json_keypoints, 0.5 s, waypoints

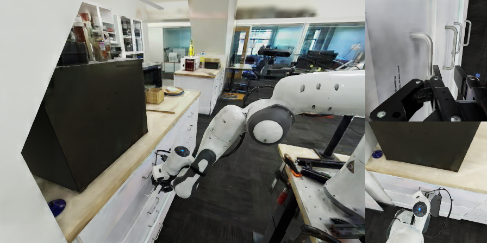R 719 -37 -260, 41 0 -91, -91 2 -41, 25. Camera 420 471 469, 27 -85 -45, -95 -32 3
{"arm": {"points": [670.6, -37.1, -150.2, 740.1, -37.7, -250.7, 698.8, -36.8, -269.0]}}

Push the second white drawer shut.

{"arm": {"points": [611.2, -35.2, -124.7, 697.2, -35.9, -217.4, 624.4, -34.7, -250.5]}}
